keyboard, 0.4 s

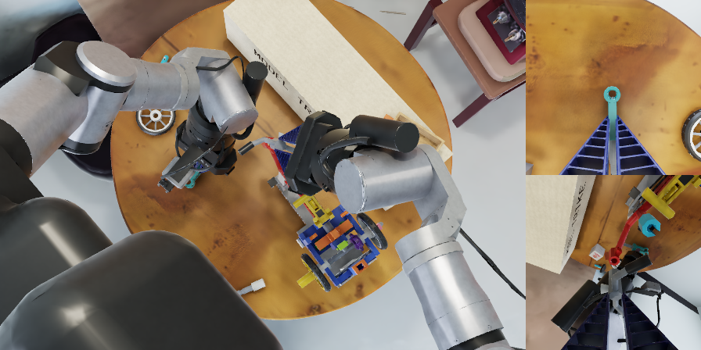R 31 1035 213, -37 88 31, -34 18 -92, 17. L -122 1278 219, -25 92 -31, -78 0 62, 9. Camera 1312, 0 99 16, 100 0 0

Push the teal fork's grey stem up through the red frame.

R> x17 L> a1 r21 w21 i4 e8 l9 x9
